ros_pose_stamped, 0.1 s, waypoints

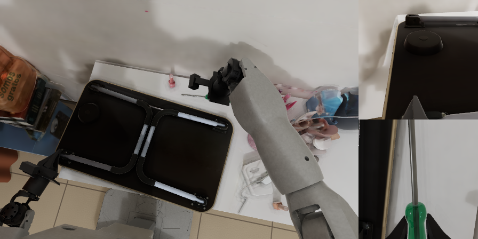R 584 -203 66, -1 22 -97, 100 3 0, 18. L 294 270 49, 95 -17 -25, -18 -98 0, 0. Camera 269 -151 858, 26 5 -96, 19 -98 0
right_pose: {position: {x: 0.5837, y: -0.2030, z: 0.0662}, orientation: {x: -0.690, y: -0.715, z: -0.078, w: 0.081}}
right_gripper: {position: 0.0176}
left_pose: {position: {x: 0.2942, y: 0.2703, z: 0.0486}, orientation: {x: 0.788, y: -0.069, z: 0.609, w: 0.057}}
left_gripper: {position: 0.0000}

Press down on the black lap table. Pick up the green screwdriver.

right_pose: {position: {x: 0.5837, y: -0.1969, z: 0.1012}, orientation: {x: -0.664, y: -0.738, z: -0.101, w: 0.062}}
right_gripper: {position: 0.0000}
left_pose: {position: {x: 0.2942, y: 0.2703, z: 0.0466}, orientation: {x: 0.794, y: -0.061, z: 0.602, w: 0.053}}
left_gripper: {position: 0.0010}
